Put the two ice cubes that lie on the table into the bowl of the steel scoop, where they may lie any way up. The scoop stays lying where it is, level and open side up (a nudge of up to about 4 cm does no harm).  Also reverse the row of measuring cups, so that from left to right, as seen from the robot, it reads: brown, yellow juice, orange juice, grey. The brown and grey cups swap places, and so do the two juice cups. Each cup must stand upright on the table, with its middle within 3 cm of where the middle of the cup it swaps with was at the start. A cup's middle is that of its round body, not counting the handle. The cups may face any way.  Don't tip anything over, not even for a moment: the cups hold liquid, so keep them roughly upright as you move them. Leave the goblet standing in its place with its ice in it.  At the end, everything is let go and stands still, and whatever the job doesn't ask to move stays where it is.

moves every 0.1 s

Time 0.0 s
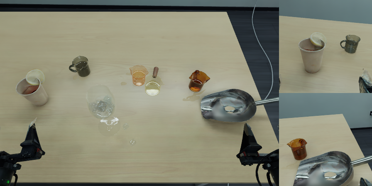C559 R581612295499513599600508500087 L424614294490513599599493511088

R497501507496497500500
R495502514492495499500
R490498524489491498500
R487495532488488498500
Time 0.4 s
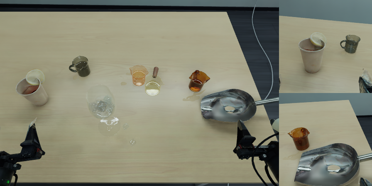C559 R579616301492529595600507506087 L424614294490513599599493511088

R484497541484484496500
R481499546480481494500
R480500549478479492500
R480506547476479491500
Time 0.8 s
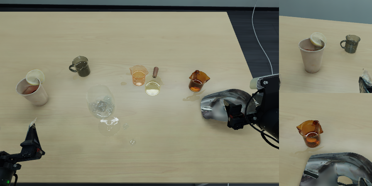C559 R572616319476555580596503527087 L424614294490513599599493511088

R479509545475479490500
R480510542475479489500
R483509535478481489500
R485509528480483489500
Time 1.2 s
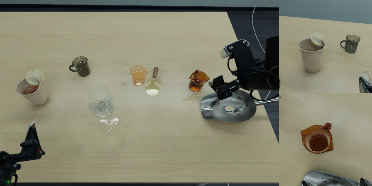C559 R565618337470579554587500549087 L424614294490513599599493511088

R489508519485487491500
R493506514488490492500
R497503505493494496500
R499501499497498498500
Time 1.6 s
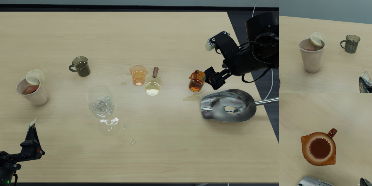C559 R562620342471587540581500558087 L424614294490513599599493511088

R500500497
hold
R500499498
R500498499
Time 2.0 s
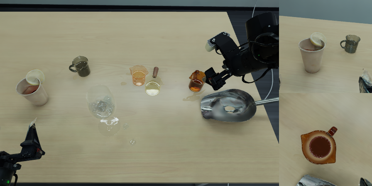C559 R562621342472587540581500558087 L424614294490513599599493511088

hold
hold
hold
hold
R496506505
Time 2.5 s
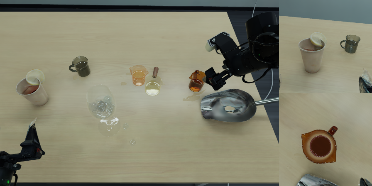C559 R562620342472587540581500558087 L424614294490513599599493511088

R492512511
R487525519
R486533523
R489536520
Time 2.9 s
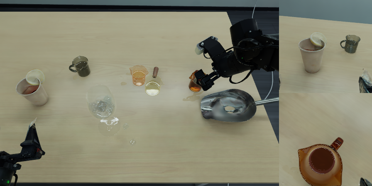C559 R557630347471588538581500559087 L424614294490513599599493511088

R493535515
R497527510
R499521506
R500510504
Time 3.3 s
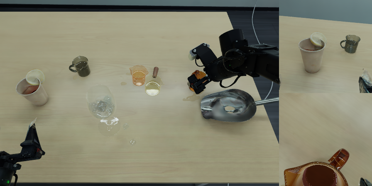C559 R555639351471587539581500559087 L424614294490513599599493511088

R500505502
R500503501
R501503500
R501503500
R501503500
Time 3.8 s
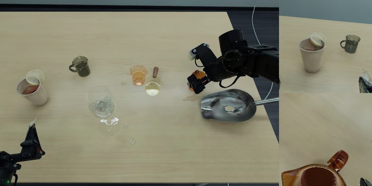C559 R555639351472587540581500558087 L424614294490513599599493511088

R501503500
R500502500
hold
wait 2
R500500500500500500493
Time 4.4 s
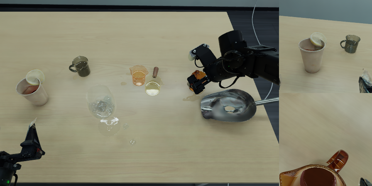C559 R556640351472587540581500558086 L424614294490513599599493511088

R500500500500500500493
R500500500500500500486
R500500500500500500486
R500500500500500500486
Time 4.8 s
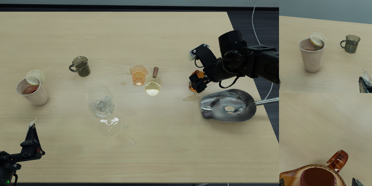C559 R556640351472587540581500558068 L424614294490513599599493511088

R500500500500500500486
R500500500500500500486
R500500500500500500486
R500500500500499500486
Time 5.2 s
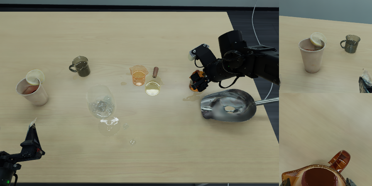C559 R555640351472587540581500558057 L424614294490513599599493511088

R500500500500499500493
R500500500500500500493
R499491499499499500493
R498483498
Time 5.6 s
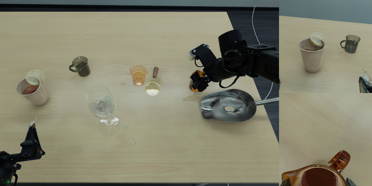C559 R556639351472588538581500558057 L424614294490513599599493511088

R489477488500497500490
R480474479502495501490
R467479466502493501490
R461488458501491501490
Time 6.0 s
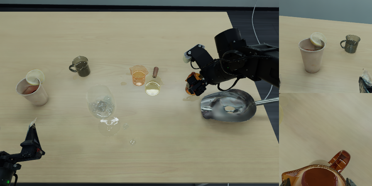C559 R547633340469588536577500564057 L424614294490513599599493511088

R461497458501491501490
R464500463502493501490
R474507476502496501490
R483514485502497501490
